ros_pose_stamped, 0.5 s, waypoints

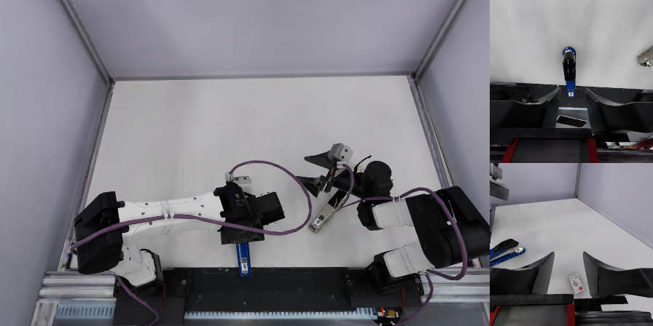R 282 -110 142, 48 88 -1, 87 -48 7, 65. L 105 59 104, 32 1 -95, 9 -100 3, 53. Camera -167 28 963, 50 3 -87, 0 -100 -3
right_pose: {position: {x: 0.2822, y: -0.1100, z: 0.1421}, orientation: {x: -0.600, y: -0.382, z: -0.617, w: 0.338}}
right_gripper: {position: 0.0652}
left_pose: {position: {x: 0.1046, y: 0.0588, z: 0.1038}, orientation: {x: 0.986, y: 0.049, z: 0.161, w: 0.005}}
left_gripper: {position: 0.0528}

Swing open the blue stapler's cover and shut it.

right_pose: {position: {x: 0.2908, y: -0.1090, z: 0.1539}, orientation: {x: -0.583, y: -0.384, z: -0.637, w: 0.327}}
right_gripper: {position: 0.0645}
left_pose: {position: {x: 0.1049, y: 0.0632, z: 0.1024}, orientation: {x: 0.986, y: 0.051, z: 0.160, w: -0.009}}
left_gripper: {position: 0.0523}
